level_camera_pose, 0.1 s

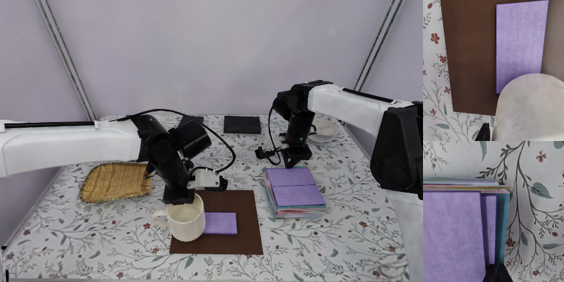R 236 501 477, 1 100 -3, -4 3 100, 0. L -65 485 346, 19 97 14, -2 14 -99, 11. Camera 578, -1 64 77, 100 1 0
R559625369501600497496503600000 L484621336519597514498514401011

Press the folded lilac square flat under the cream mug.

R559625370500600499496501600000 L492617339524596516500516401000
